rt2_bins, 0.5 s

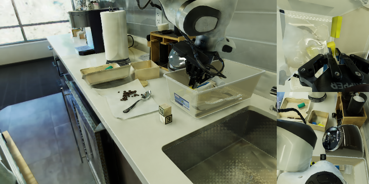R 700 -108 57, 7 27 -96, 24 93 28, 17. Camera 79 -440 377, 61 65 -45, 70 -71 -6

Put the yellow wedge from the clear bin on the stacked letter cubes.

0 136 126 126 137 125 136 205
